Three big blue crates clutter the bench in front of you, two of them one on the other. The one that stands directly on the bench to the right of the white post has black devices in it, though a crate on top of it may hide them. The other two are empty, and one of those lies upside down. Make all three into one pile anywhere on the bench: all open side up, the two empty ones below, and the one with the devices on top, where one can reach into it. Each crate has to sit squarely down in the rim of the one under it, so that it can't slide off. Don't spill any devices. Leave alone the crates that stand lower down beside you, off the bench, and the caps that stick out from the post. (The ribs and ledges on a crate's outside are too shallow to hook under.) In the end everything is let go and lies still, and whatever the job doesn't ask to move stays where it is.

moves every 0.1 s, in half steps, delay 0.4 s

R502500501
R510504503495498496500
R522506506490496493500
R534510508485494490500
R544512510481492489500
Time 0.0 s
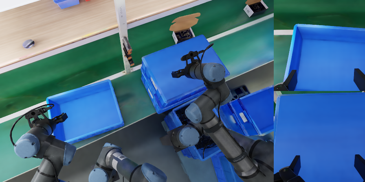C571 R562711353480587546592501539088 L392711284482587546592498539087

R553516510477488489500
R562516510471488490500
R571516510469486496500
R578514509468488502500
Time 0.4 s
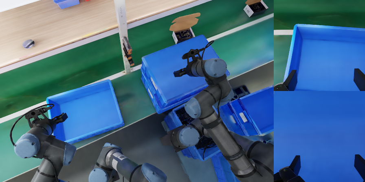C571 R566712354483590539591499542088 L392711284482587546592498539087

R584512510467486508500
R590510508468488515500
R593506510471488523500
R598504508474492530500
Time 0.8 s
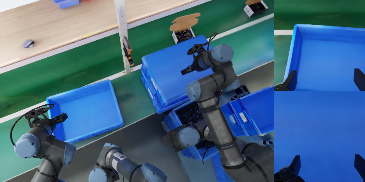C571 R578715356485597521587503549088 L392711284482587546592498539087

R603500508481496535500
R606498507486498538500
R608496506494502539500
R611494505500504540500
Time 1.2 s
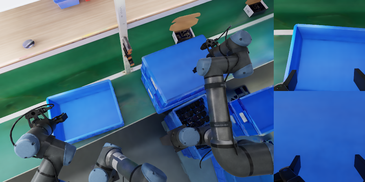C571 R594717357474596500582522553088 L392711284482587546592498539087

R610494503506508538500
R606494501509510536500
R598496499511510532500
R589496497514510527500
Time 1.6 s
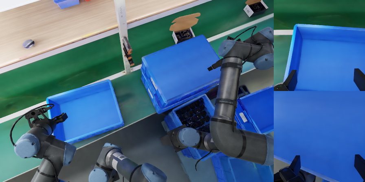C571 R614716358451587492573545551088 L392711284482587546592498539087

R575496497512510521500
R557498497508510515500
R537498498505506509500
R514500498
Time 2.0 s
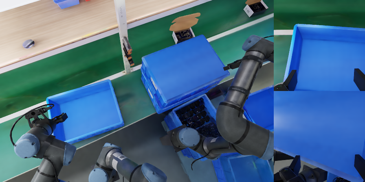C571 R633715358433574501564558551088 L392711284482587546592498539087

hold
hold
hold
hold
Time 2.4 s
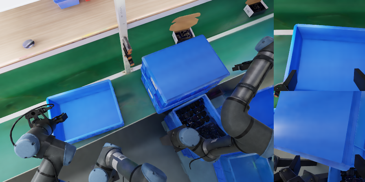C571 R642715358427568508562560550088 L392711284482587546592498539087

L503500504
L508500515
L518500531503502499500
L532500549504504495500
L544500564505504494500
L561500579506506492500
L577498589508506493500
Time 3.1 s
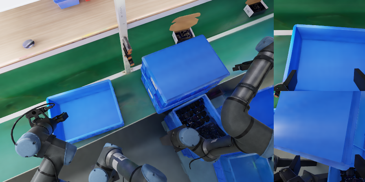C571 R643715357427568508562560551088 L393711286482587546592498539087

L597498597511506492500
L617500602512506490500
L639502604511508487500
L659504598510510485500
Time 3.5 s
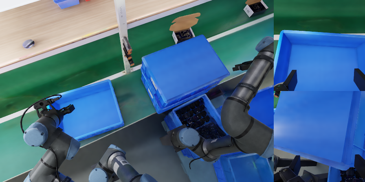C571 R643715357427568508562560551088 L402711298487586550593493536087

L681504591511510483500
L700502578512510479500
L716504564511510478500
L728506543508512475500
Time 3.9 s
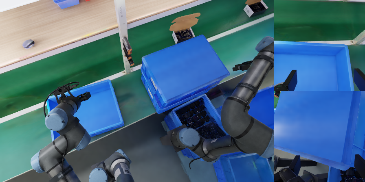C571 R643715357427568508562560551088 L425711317495583556594484531087

L732508522506512474500
L733506503506512474500
L726506484503510475500
L715506465502510474500
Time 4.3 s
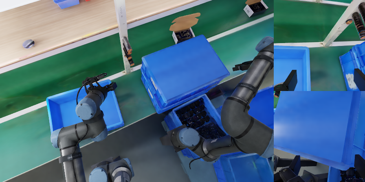C571 R643715357427568508562560551088 L462712330510578562593470523087

L697504452501510476500
L676506446500510478500
L650508444498508481500
L621506448497508483500
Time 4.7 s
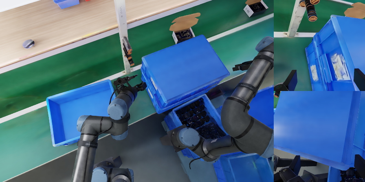C571 R643715357427568508562561551088 L505713330527573563588455516087

L587504458497506488500
L553502475499504493500
L523502489
L505500498
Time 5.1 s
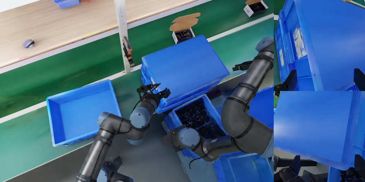C571 R643715357427568508562561551088 L536714320540569560581443511087

hold
hold
hold
R499508502 L500508500
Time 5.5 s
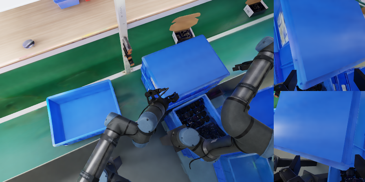C571 R643715357427568508562561551088 L545715316545567559579440509087

R499516502 L500516500
R499522502 L499524502
R497520501 L497524501
R496518503 L497524501
R495518502 L500522500
R495518502 L499522502
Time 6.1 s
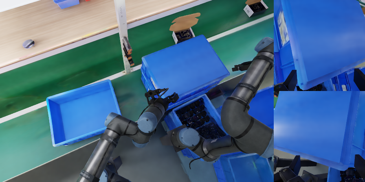C571 R643717358427568508562561550088 L545716316545567559579439509087

R496520500 L499522502
R497518501 L497524501
R497514501 L500518500
R497512501 L500518500
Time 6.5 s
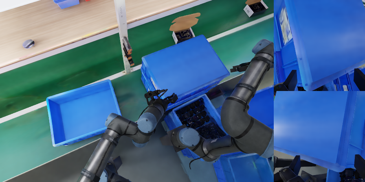C571 R642721358427568508562561550088 L545720316545567559579439509087

R495516502 L500518500
R495518502 L499524502
R495518502 L499524502
R497516501 L499524502
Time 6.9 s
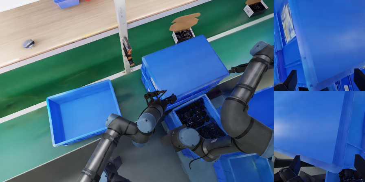C571 R642725358427568508562561550088 L545724316545567559579439509087

R497516501 L498522499
R497516501 L498518499
R496514503 L500516500
R496512503 L499516502
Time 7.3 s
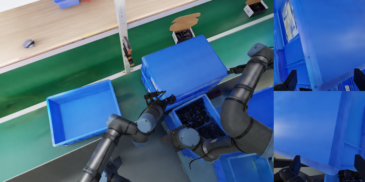C571 R642728358427568508562561550088 L545728317545567559579439509087

R497510501 L499516502
R497510501 L500514500
R497510501 L500512500
R497506501 L500508500
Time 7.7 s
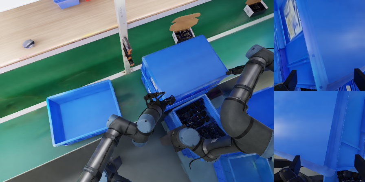C571 R642731359427568508562561550088 L544731317545567559579439509087

R494502499 L502504501
R492500498 L505504503
R492500498 L505502503
R495498497 L505498503
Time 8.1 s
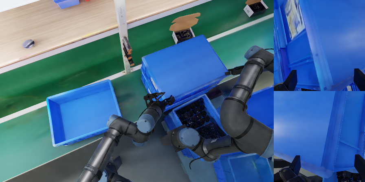C571 R642733359427568508562561550088 L544733317545567559579439509087

R492496498 L505496503
R492494498 L505498503
R492496498 L505498503
R495496497 L505496503
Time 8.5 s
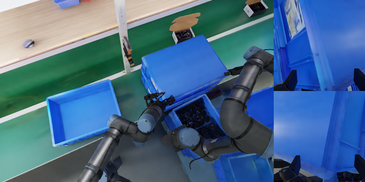C571 R641734359427568508562561550088 L545734317545568559579440509087

R493496496 L505496503
R494494499 L505496503
R492494498 L505498503
R494496499 L504498502
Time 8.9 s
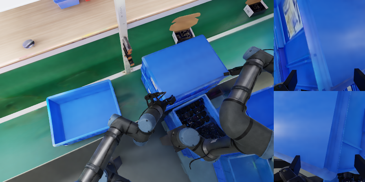C571 R640734358427568508562561550088 L546734317545567559579440509087

R495496497 L504498502
R495496497 L504496502
R494494499 L505496503
R494494499 L505498503
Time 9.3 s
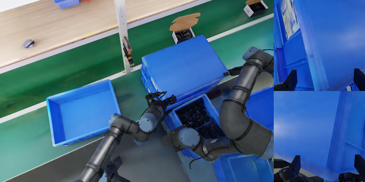C571 R639733358427568508562561550088 L547733318545567559579439509087

R496496500
R496496498
R496496498
R496496498
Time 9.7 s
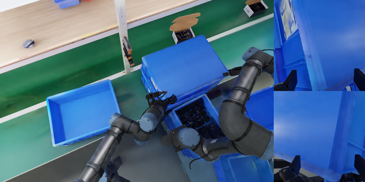C571 R638733357427568508562561550088 L547733318545567559579440509088

R496496498
R496496498
R496496498
R496496498
R496488498 L501490498
R496480498 L502482501
R496468498502498501500 L503470499502498501500
R496462498505498503500 L503462499
R496458500505498503500 L503458499506500501500
R496458503505500503500 L501456503506502501500
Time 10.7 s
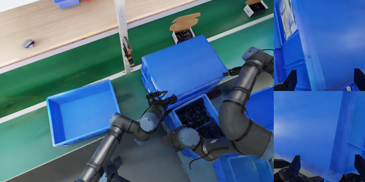C571 R638732357427568508562561550088 L547732318544568559579440510088

R494456508505500503500 L499454506506502501500
R492454512505500503500 L497452510506502501500
R491454513505500503500 L495452515506500501500
R490454515505500503500 L495452515505500503500
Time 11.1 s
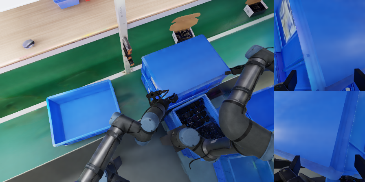C571 R638727358426567509560560552088 L547727319543567560580440509088

R489456519505500503500 L494452517505500503500
R489456519505500503500 L494454517505502503500
R488456521 L492454521506502501500
R487456522505500503500 L491452522
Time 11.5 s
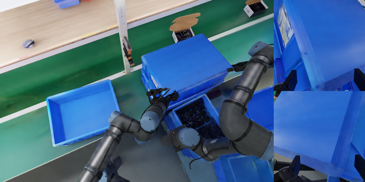C571 R637719360425565511560559554088 L546719321542565563580441507088

R486456524 L491452522506500501500
R486456524505500503500 L491454522505500503500
R486456524505500503500 L491456522507500504500
R486456524505500503500 L492456525
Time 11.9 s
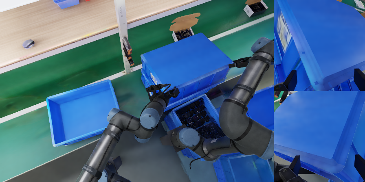C571 R636711363424564514559558556088 L545712324542564564581442505088

R487458522506498501500 L493458523506500501500
R487460522505498503500 L493458523
R488462521505500503500 L492460521506502501500
R488462521505500503500 L492460521505502503500
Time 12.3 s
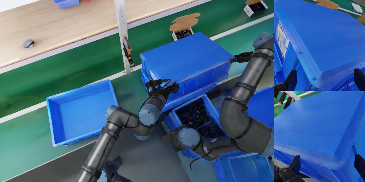C571 R634703368423562516558557557088 L543704329540563567582443503088

R488458521505500503500 L492458521507502504500
R486456524507498504500 L491456522507500504500
R489470517 L495470515
R494486508 L499486506
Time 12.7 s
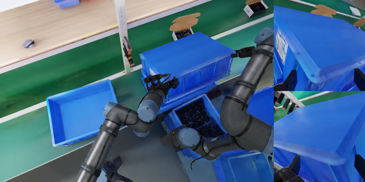C571 R632697372423561518558556559088 L541697333540561568583444502088

R497496501
R498496499
hold
hold
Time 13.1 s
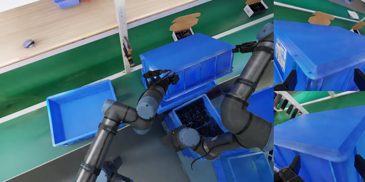C571 R630691375422559519557555561088 L540691336539559571584445500088

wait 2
R491482509502500501500 L499484511504502502500
R487468518505500503500 L495468520505502503500
R484458523504500502500 L492460525504500502500
R485462522498500499500 L494464522498500499500
R486466520495500497500 L495470520495500497500
